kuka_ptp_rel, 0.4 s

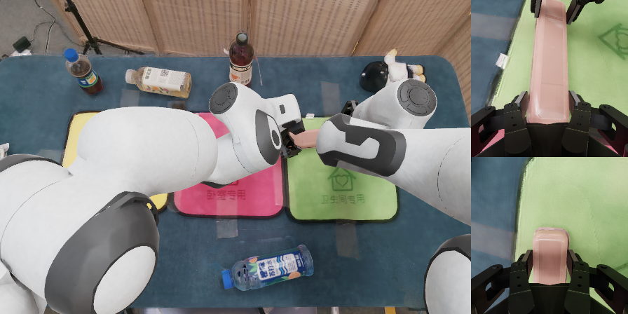R joints -8 31 5 -122 5 166 22, 629 -286 41, 25 5 -97, -94 -23 -25, 42. L joints -11 47 -23 -102 -42 166 47, 607 -151 23, 14 -56 -82, -97 -25 0, 50. Camera 235 -11 836, 36 2 -93, 7 -100 1

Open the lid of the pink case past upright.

R: PTP_REL {A1 -6.09, A2 0.66, A3 5.82, A4 -2.59, A5 -0.15, A6 6.17, A7 -1.90}
R: GRIP(61.9)
L: PTP_REL {A1 -0.02, A2 -0.17, A3 0.09, A4 -0.05, A5 0.14, A6 -0.31, A7 -0.07}
L: GRIP(71.6)
